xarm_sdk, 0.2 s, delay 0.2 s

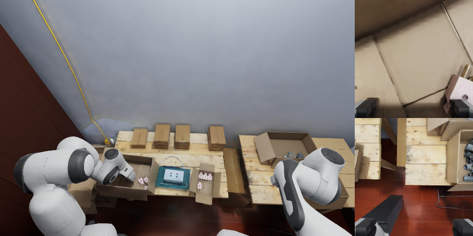R 259 -535 331, 0 2 -100, 2 -100 -2, 78. L 391 319 31, 4 3 -100, -46 -89 -4, 76. Camera -41 -50 1140, 63 3 -77, 5 -100 0
right.set_servo_cartesian([258.8, -534.9, 330.8, -178.8, 0.2, 1.4])
right.set_gripper_position(850)
left.set_servo_cartesian([390.7, 319.5, 31.5, -177.7, -1.1, -27.4])
left.set_gripper_position(827)

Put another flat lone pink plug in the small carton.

right.set_servo_cartesian([258.8, -535.0, 331.0, -178.8, 0.2, 1.5])
left.set_servo_cartesian([382.5, 321.7, 27.3, -178.4, 0.0, -32.0])
left.set_gripper_position(845)
